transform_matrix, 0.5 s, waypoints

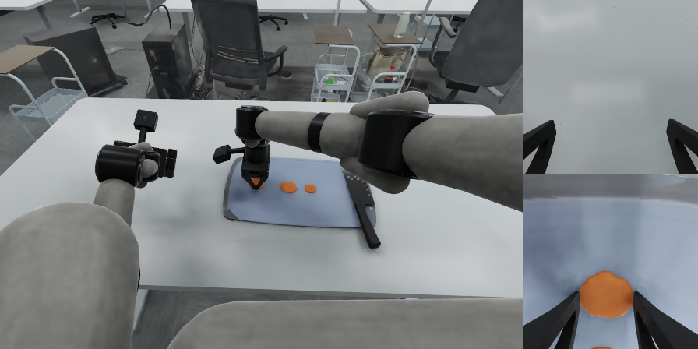R 557 67 19, -1 0 -100, 100 -9 -1, 43. L 558 335 102, 76 16 -63, 1 -97 -23, 89. Base. Camera 64 60 548, 70 -1 -72, -1 -100 0
right matrix: 0.092 0.996 -0.006 0.557 0.996 -0.092 0.000 0.067 0.000 -0.006 -1.000 0.019; gripper: 0.043
left matrix: 0.649 0.010 0.761 0.558 -0.167 -0.974 0.155 0.335 0.743 -0.228 -0.630 0.102; gripper: 0.089
base: 0.000 0.000 0.000

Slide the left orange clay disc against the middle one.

right matrix: 0.090 0.996 -0.012 0.556 0.996 -0.090 -0.002 0.065 -0.003 -0.012 -1.000 0.027; gripper: 0.039
left matrix: 0.648 0.008 0.761 0.558 -0.168 -0.974 0.154 0.335 0.743 -0.227 -0.630 0.102
base: -0.001 0.000 0.000
